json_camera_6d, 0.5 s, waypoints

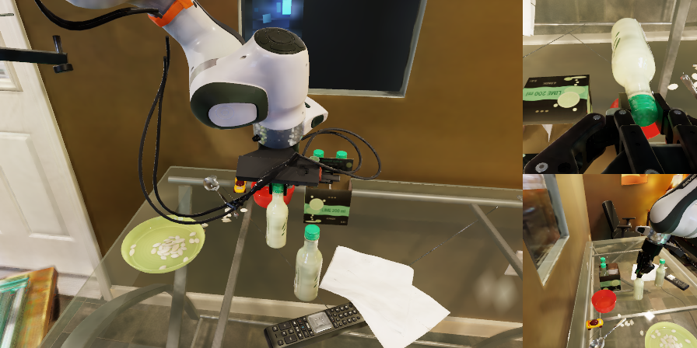R 36 32 715, 4 63 77, -99 -8 11, 27. Camera 546, 0 -86 -51
{"arm": {"position": [0.036, 0.032, 0.715], "rotation": [-0.133, 0.771, -0.622, -0.990, -0.078, 0.114], "gripper": 0.027}}

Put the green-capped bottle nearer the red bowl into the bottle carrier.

{"arm": {"position": [0.050, -0.054, 0.672], "rotation": [-0.134, 0.771, -0.623, -0.990, -0.079, 0.115], "gripper": 0.000}}
